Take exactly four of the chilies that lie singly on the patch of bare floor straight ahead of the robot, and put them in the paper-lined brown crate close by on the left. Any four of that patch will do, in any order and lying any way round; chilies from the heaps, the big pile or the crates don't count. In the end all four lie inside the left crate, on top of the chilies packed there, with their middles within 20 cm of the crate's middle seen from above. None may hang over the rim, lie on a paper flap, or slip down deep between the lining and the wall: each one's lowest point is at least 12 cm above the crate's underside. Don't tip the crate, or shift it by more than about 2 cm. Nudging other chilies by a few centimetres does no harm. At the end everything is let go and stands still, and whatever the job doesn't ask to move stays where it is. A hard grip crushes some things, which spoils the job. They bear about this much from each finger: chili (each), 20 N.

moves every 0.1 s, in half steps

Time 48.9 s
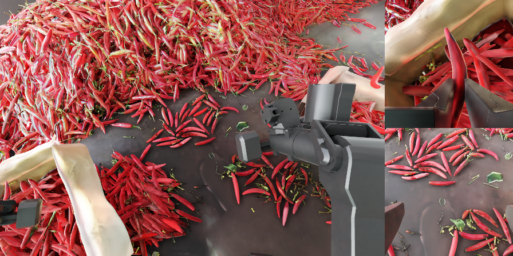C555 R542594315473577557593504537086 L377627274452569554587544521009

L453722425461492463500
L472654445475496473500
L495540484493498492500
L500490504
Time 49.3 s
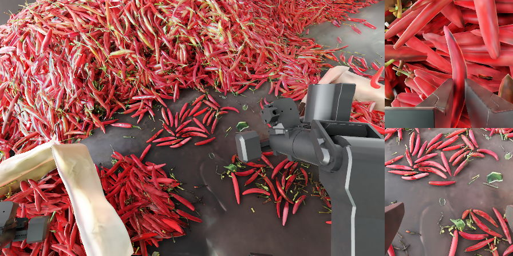C555 R542594315473577557593504537086 L373651265462582542592534518009

hold
hold
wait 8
L500500500500500500524
L503500501500500500524
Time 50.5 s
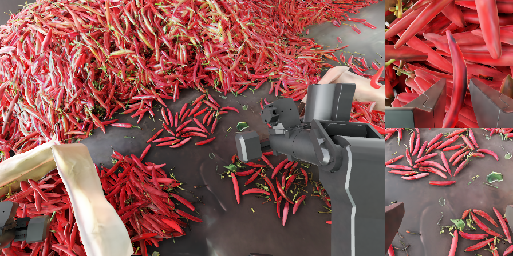C555 R542594315473577557593504537086 L373651265462582542592534518028

L501498502501500502513
hold
L502478499500500504500
L502454499501500506500
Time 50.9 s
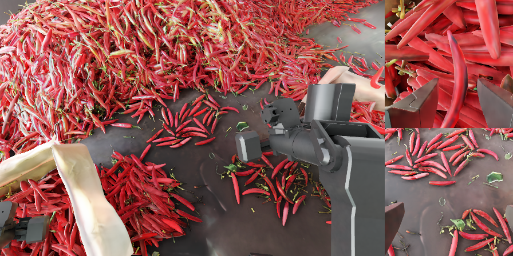C555 R542594315473577557593504537086 L373648265460581542592535518032

L505418492505500513500
L511400487508500516500
L518390480508498516500
L521386476508496516500
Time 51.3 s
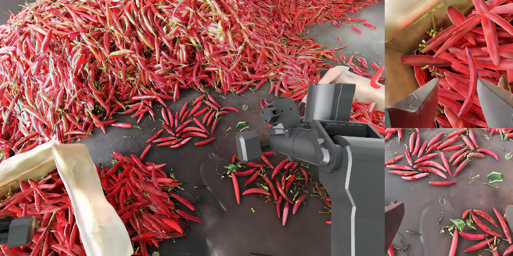C555 R542594315473577557593504537086 L375629262452575545588544521032

L521402476506496515500
L518418480505498513500
L510458489502500508500
L504486495
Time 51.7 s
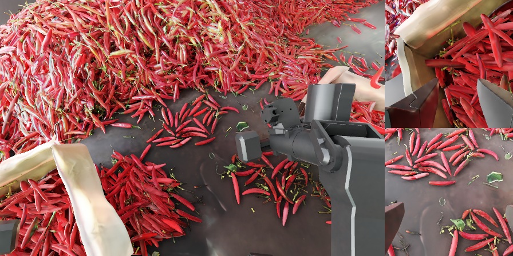C555 R542594315473577557593504537086 L377615259446570547584549524032

hold
hold
hold
hold
